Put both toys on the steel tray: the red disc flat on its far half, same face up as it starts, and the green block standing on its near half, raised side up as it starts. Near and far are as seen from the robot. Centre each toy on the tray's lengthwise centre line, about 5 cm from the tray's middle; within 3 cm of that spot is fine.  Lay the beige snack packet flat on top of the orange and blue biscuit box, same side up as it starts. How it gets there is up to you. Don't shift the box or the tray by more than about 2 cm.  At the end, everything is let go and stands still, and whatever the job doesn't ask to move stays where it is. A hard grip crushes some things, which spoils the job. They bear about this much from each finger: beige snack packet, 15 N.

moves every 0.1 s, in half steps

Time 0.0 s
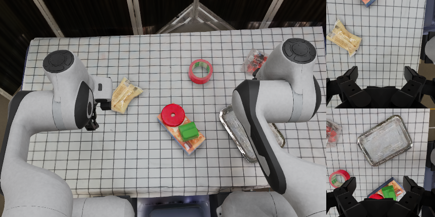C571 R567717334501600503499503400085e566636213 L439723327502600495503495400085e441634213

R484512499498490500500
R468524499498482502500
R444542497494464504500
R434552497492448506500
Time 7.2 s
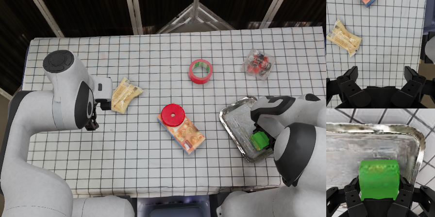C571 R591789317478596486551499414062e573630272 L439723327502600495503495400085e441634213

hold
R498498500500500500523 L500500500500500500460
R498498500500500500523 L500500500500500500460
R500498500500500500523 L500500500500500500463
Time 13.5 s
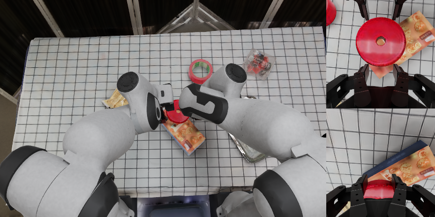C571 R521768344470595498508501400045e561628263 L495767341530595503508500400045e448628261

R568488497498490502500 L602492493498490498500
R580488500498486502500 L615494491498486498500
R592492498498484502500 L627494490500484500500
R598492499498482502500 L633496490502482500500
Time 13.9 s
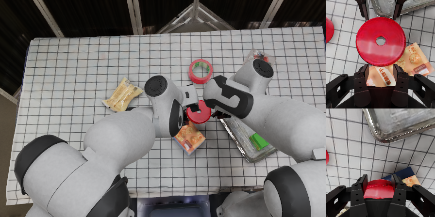C571 R544767344470595495519500402045e566628261 L518765339530595505519500402045e454630264

R600494501498480502500 L635496492502482500500
R600494499498480502500 L635498492500480498500
R598502501496480502500 L632502494500480498500
R598510499496482502500 L632506494502482498500
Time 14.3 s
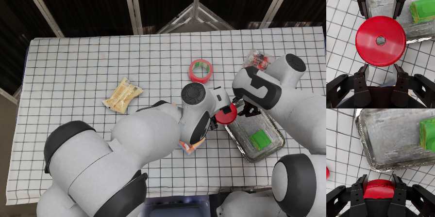C571 R568766345471595491532501405045e570628263 L543766336529595509533499405045e464634270

R592524498496484502500 L626518496502484500500
R586532496498486502500 L618528499502486500500
R566546497496490502500 L596542502502490498500
R550556496496492502500 L580552506502494498500
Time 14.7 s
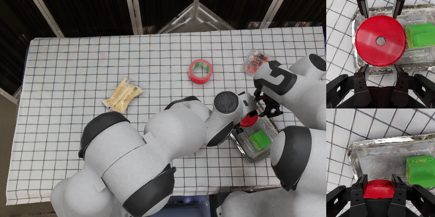C571 R588774345473595488540500409045e571631274 L563774333527596511541499409045e477642276

R522564497 L550556508
R510564496 L536554510504498498500
R496552496 L522544509
R490546496 L518538509
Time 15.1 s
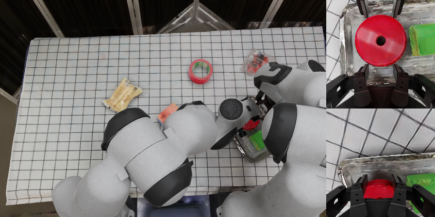C571 R592785345473595487542499409045e571636286 L568786333526596512542500409045e485649280

R488534495 L514524509
R488526495 L514516509
R490512496 L512502507
R490506496 L510502504
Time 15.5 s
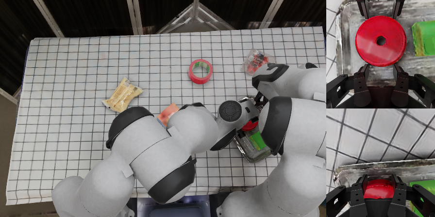C571 R592789345473595487542500409045e571638290 L568789334527596512542500409045e487651282

R496502498 L502500502
R502500500 L496498500
R508496502 L490494498
R512490505 L488488495
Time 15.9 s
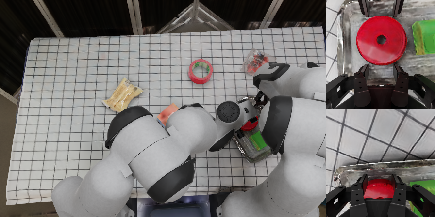C571 R592789346472595487542500409045e571638290 L567789334528595513542501409045e486650281

R514478505 L488476493
R510466502 L490468492
R510456502 L488458491
R510454502 L488454493
